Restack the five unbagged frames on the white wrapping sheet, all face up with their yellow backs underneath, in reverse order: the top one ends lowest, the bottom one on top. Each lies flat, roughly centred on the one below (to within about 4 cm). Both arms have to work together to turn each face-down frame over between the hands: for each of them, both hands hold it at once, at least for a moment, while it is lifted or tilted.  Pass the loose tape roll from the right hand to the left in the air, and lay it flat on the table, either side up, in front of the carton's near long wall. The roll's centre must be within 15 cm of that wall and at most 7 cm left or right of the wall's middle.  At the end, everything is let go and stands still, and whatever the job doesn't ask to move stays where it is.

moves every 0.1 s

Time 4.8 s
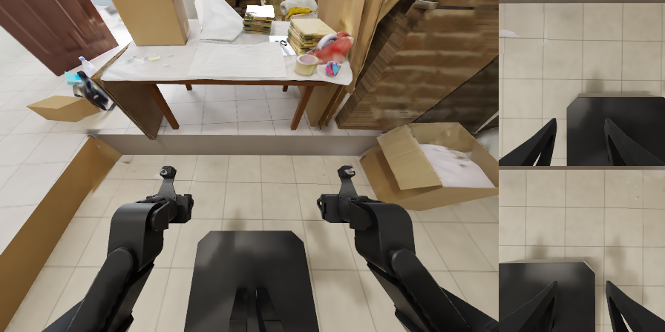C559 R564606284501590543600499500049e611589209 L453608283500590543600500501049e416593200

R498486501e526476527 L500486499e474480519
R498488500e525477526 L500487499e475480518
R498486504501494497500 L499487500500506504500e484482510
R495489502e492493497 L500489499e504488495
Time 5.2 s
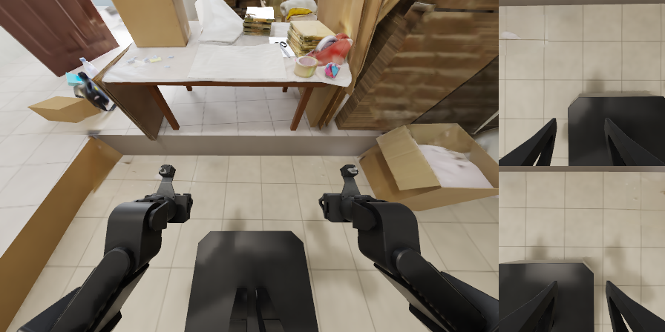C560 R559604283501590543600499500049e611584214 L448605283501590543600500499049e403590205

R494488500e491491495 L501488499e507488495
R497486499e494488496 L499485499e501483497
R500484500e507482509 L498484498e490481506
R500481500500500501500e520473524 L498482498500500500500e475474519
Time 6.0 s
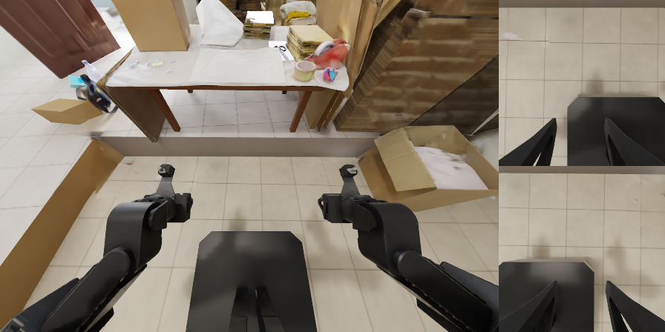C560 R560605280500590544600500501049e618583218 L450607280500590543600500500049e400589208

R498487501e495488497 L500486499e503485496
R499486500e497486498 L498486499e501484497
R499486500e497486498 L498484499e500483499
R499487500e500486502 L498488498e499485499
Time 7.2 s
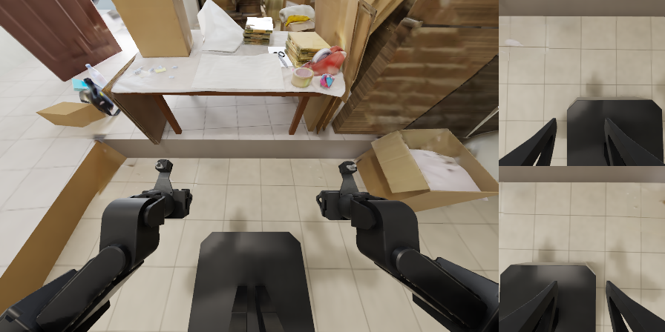C560 R560605284498589546600501502049e619585222 L452605284502589546600499498049e399589213

R497487501e496488498 L500487498e506488491
R498485501e497486499 L498486497e504485493
R498484501e499487503 L500486497e496484504
R487476514508496502500e493496512 L501475513505503498500e488482516
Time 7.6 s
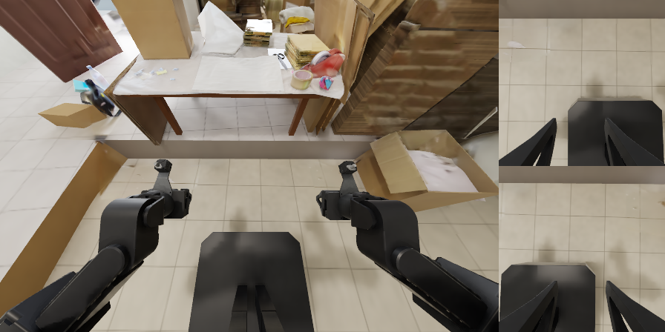C560 R561604284498588547600500503049e620585223 L453605284503588547600497499049e400589213

R476467527515492502500 L502464528512509498500
R468464535519491505500 L497456541519511499500
R465467534519491506500 L495460539518510499500
R468469531518490504500 L493461539518508500500
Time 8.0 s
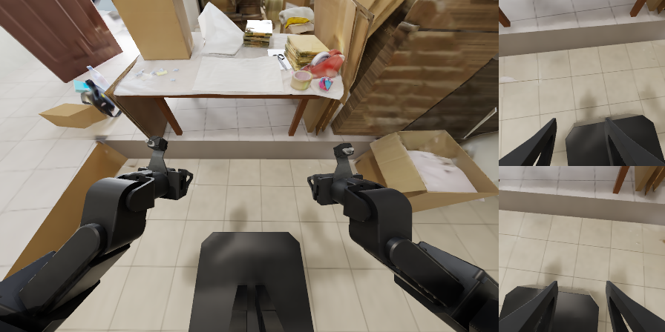C560 R552591297490573568599501513049e615588231 L455590300516575564598494482049e393582224

R467469531518490505500 L494461540518508499500
R469471531517490504500 L493464540517508499500e482476516
R468472531516490504500 L490466541516507500500e485478515
R470473533516491503500 L489468542515507501500
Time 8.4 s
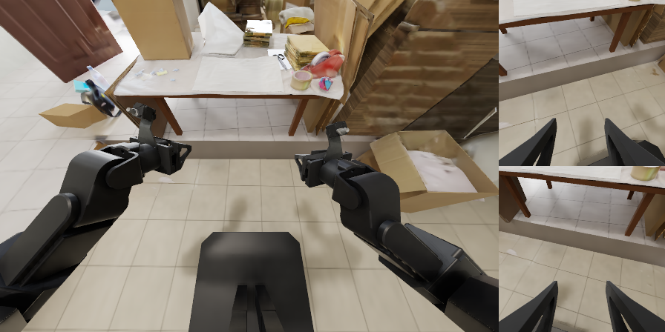C560 R540578309476552582596501527049e612589241 L457575315531555577594495466049e388576231

R470473534517492503500 L489467543516506500500
R480486520509495502500e489500514 L488482527509502501500
R491499507 L488497511
R497502501 L494502502
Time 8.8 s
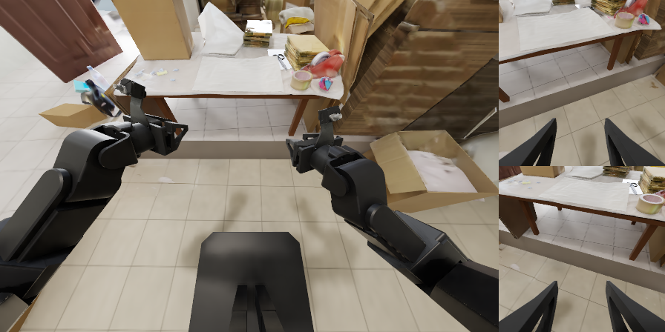C560 R535572316470540587594499533049e609589247 L456567324535545582592498461049e387574235

R497502501 L495502501
R497502502 L495502501
R498502502 L495502501
R498500501 L496501501
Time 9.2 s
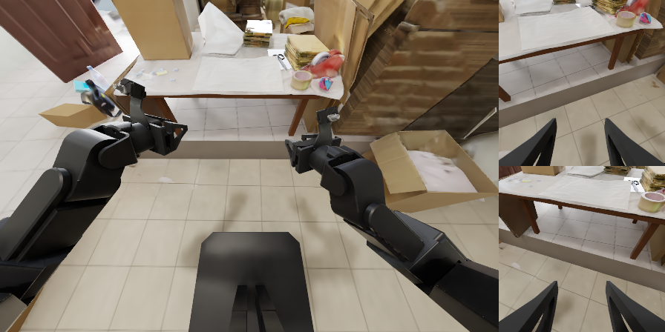C560 R534573316470541586594500533049e608590247 L455568324534545582592499462049e386574235

L497500500
R499498501
hold
hold
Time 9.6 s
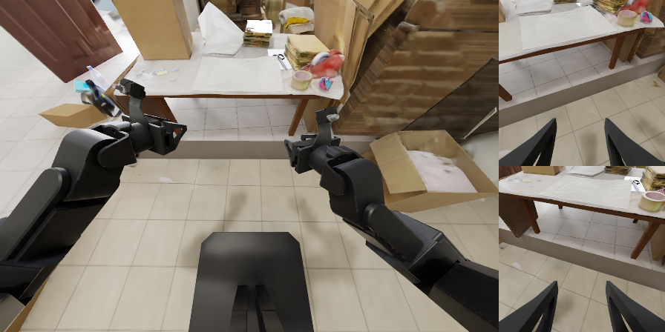C560 R534573316470542586594500533049e608590247 L454568324534546582593500462049e386573235

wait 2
B505501499
B510501497
B515502495
B519503494
B520503493
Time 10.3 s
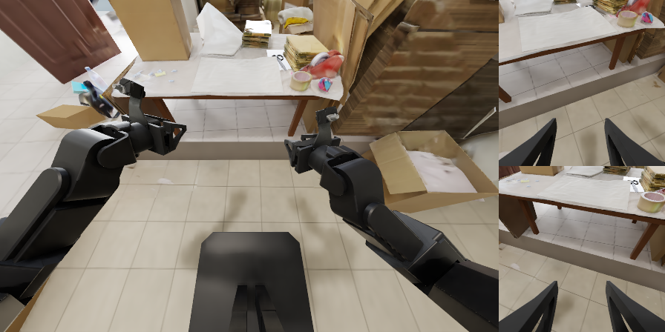C560 R530571319469541586594500534049e605588250 L451566327533546582593500463049e383571237

B520503493
B520503493
B520503493
B520503493
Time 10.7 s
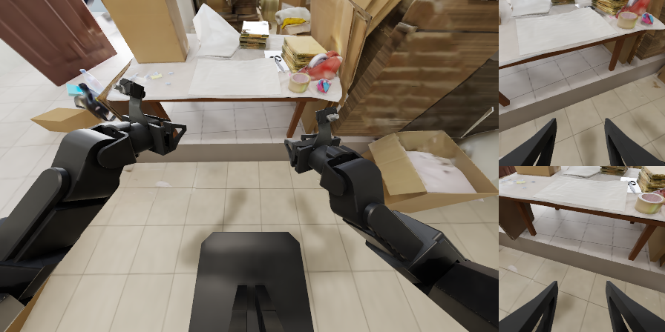C559 R533575316470542586594500533049e607592247 L453570325534546582592500462049e385575235

B520504493
B521504493
B521504493
B521503493
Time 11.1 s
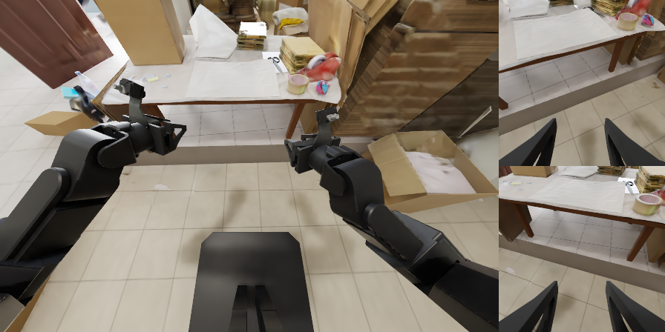C559 R532575317470542586594500533049e606592248 L452570325534546582593500462049e384575236

B520503493
B520503493
B520503493
B520503493
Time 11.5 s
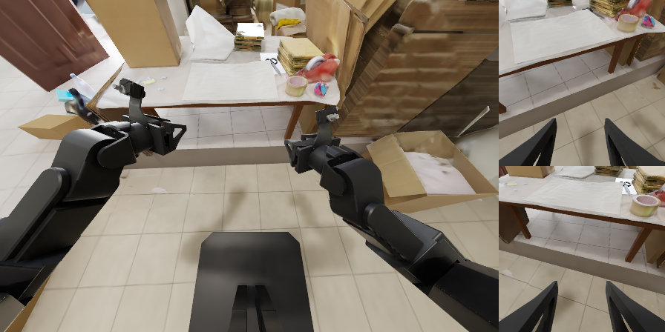C560 R532575314469542586594500534049e606592245 L452570322533546582593500463049e384575232

B520504493
B520504493
B520504493
B520503493
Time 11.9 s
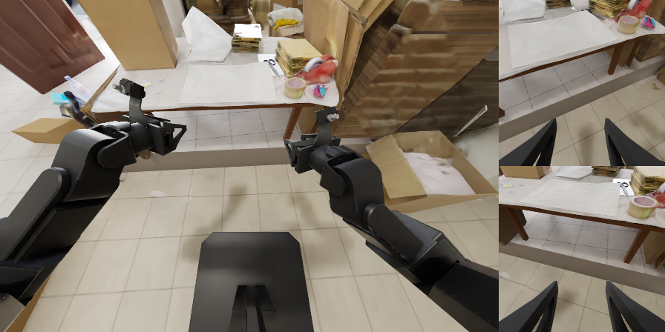C560 R533570312470542586594500533049e607588243 L453565320534546582593500462049e385571230

B521503493
B521503493
B521503492
B520504493
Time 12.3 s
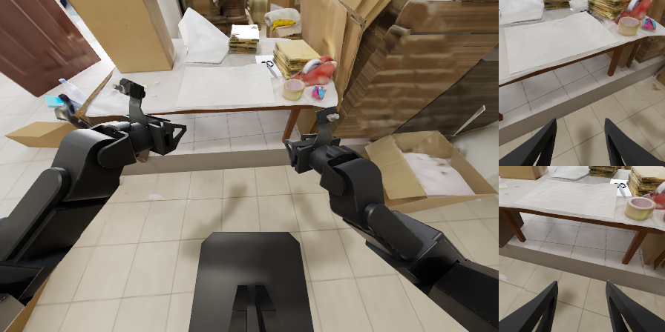C559 R532575318468542585594500535049e607593251 L452570325532546583593500464049e385576234

B520504493
B520504493
B520503493
B520503493
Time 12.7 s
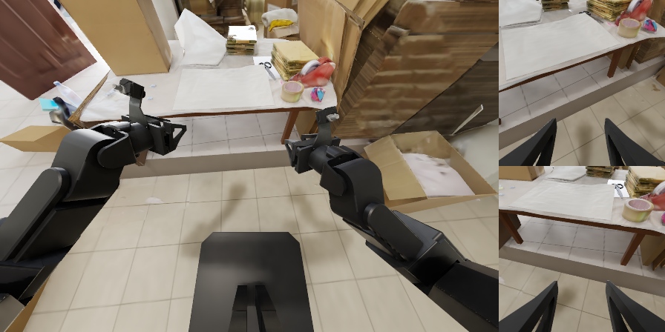C561 R531576314470542586594500533049e605593245 L452571323534546582592500462049e383576233

B520503493
B520503493
B520503493
B520504493
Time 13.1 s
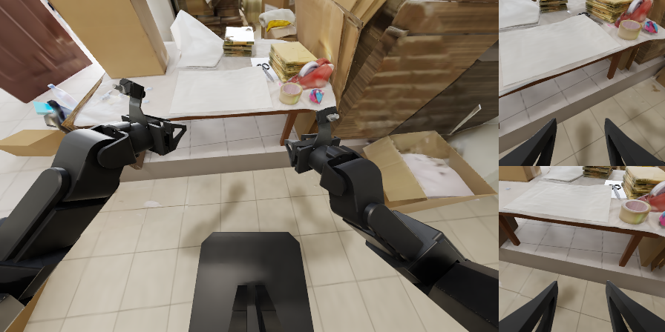C559 R532576317471542586595500532049e605593247 L452571326535546582592500461049e383576238

B520504493
B521504493
B521503493
B521503493
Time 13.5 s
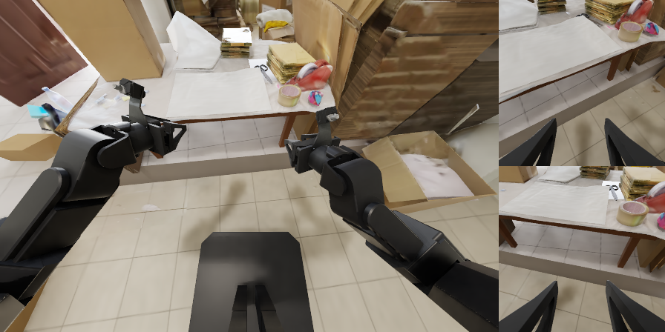C560 R530572316468542585594500535049e605589248 L450567322533546583593500464049e383572232

B520503493
B520503493
B520503493
B520503493
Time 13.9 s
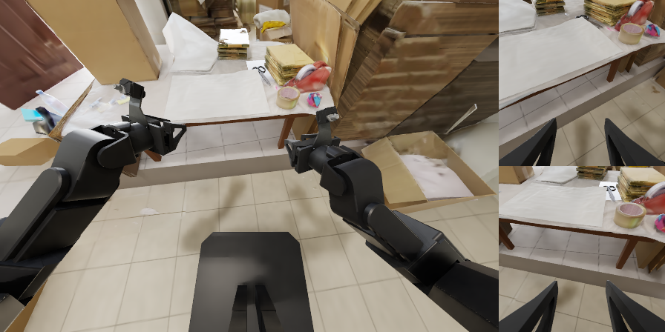C560 R528576318468542585594500535049e604593251 L449571324532546583593500464049e382577233

B520503493
B520503492
B520503492
B520503493
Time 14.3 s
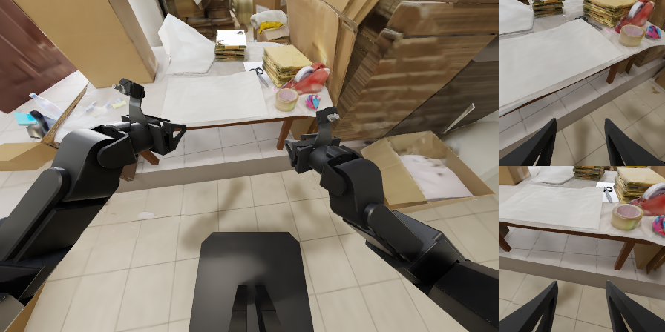C560 R532577316469542585594500535049e607594248 L452572323533546583593500463049e385577232

B520503493
B521503493
B521503493
B521503493
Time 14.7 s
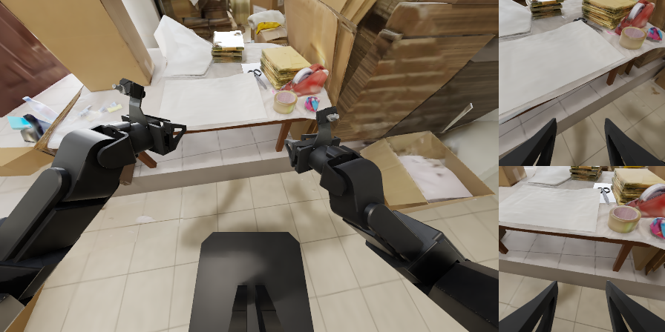C560 R531574316470542586594500533049e605591247 L451569324534546582593500462049e383575234

B520503493
B520503493
B520503493
B520502493
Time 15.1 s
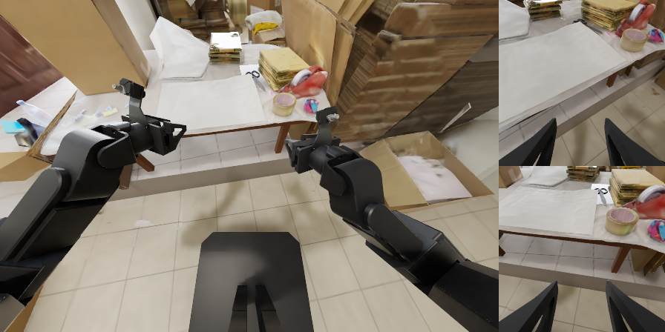C560 R534575320469542586594500534049e609592252 L454570328533546583593500463049e387576238

B520502493
B521502493
B521502493
B521502493
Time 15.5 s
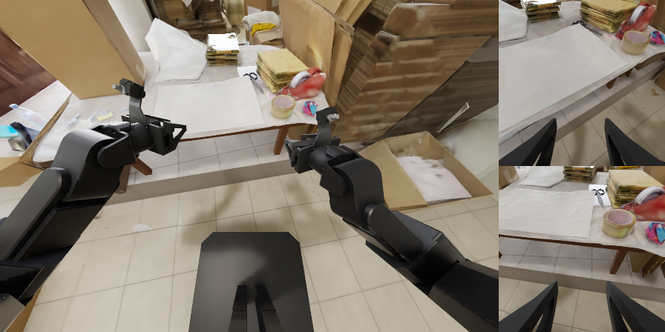C558 R534573317470542586595500533049e607590247 L454568325534546582592500462049e385573236

B521502493
B520502493
B520502493
B520502493
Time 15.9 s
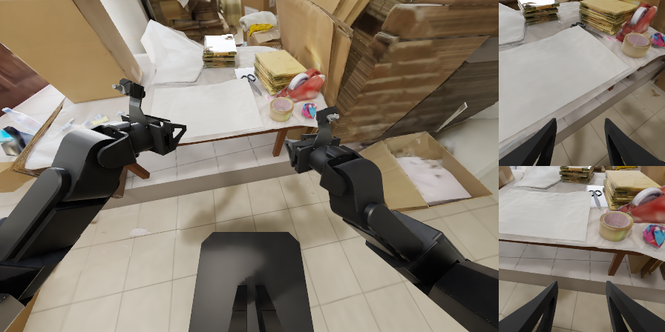C560 R532574312469542586594500534049e607591244 L453569320533546582593500463049e385575230

B520502493
B520502493
B521502493
B521502493
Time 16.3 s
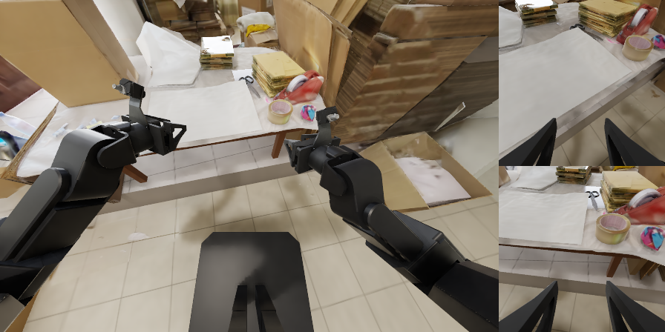C560 R531573316469542585594500535049e606590248 L451568322533546583593500463049e384574232

B521502493
B521502493
B520502493
B520502493
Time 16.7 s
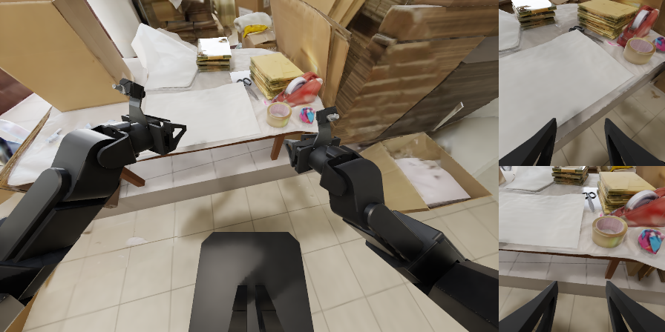C559 R534575316470542586594500533049e608592247 L454570323534546582593500462049e386575234

B520502493
B520502493
B520502493
B521502493
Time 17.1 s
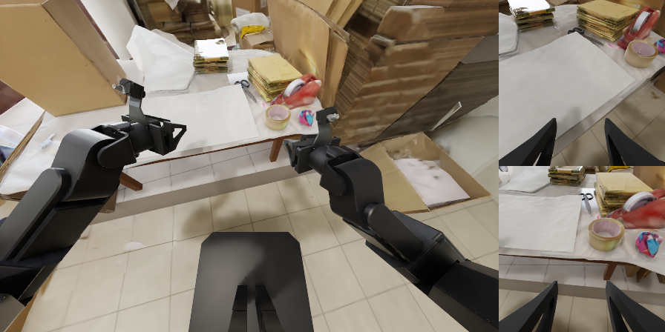C559 R531572316469542585594500534049e606589248 L451567323533546583593500463049e384572233

B521502493
B521502493
B521502492
B520502493
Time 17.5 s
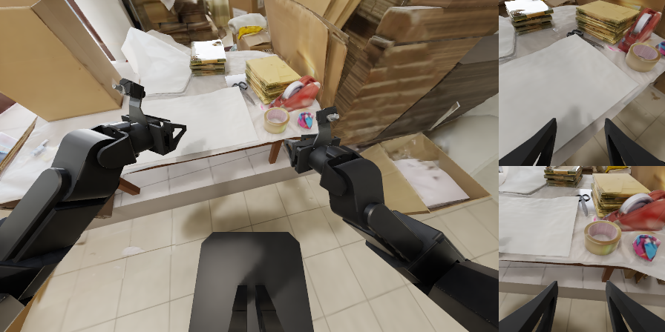C560 R534574314469542585594500534049e609591246 L454569321533546583593500463049e387575231

B520502493
B520502493
B520502493
B521502493
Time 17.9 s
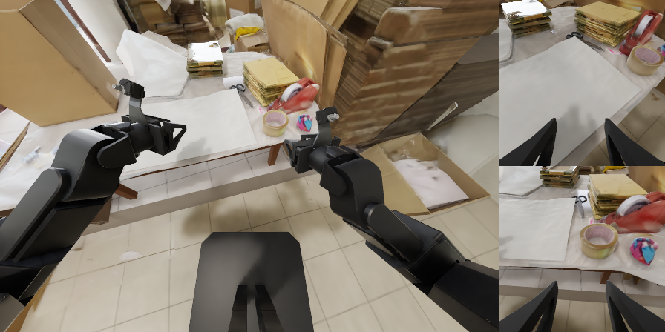C560 R531574318469542586594500534049e606591249 L452569326534546582593500462049e384574236

B521502493
B521502493
B521502493
B520502493
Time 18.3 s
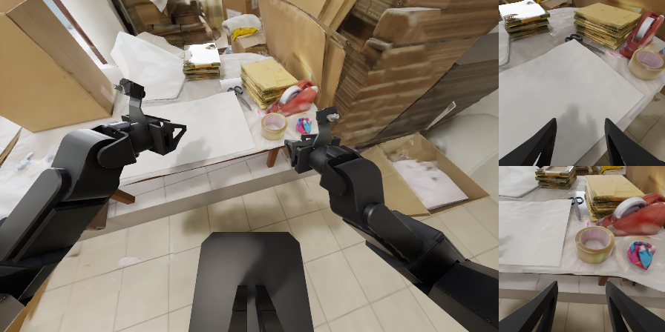C560 R533575314470542586594500534049e607592245 L453570322534546582593500462049e385575232

B520502493
B520502493
B520502493
B520502493
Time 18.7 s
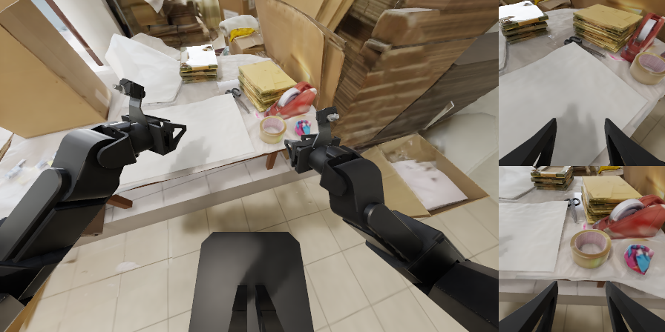C560 R529573314470542586594500533049e603591245 L449569322534546582593500462049e381574233

B521502493
B521502493
B521502493
B521502493
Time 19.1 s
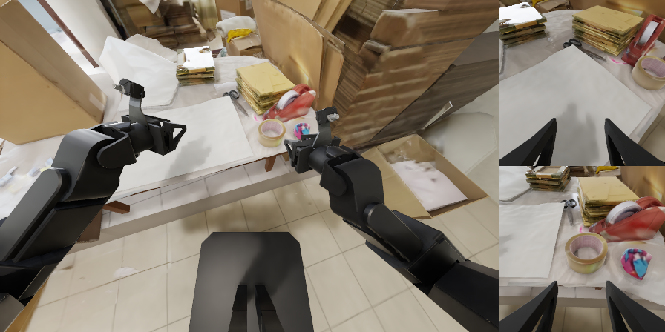C560 R530575314469542586594500534049e605592245 L450570322533546582593500463049e382576232

B520502493
B520502493
B520503493
B520503493
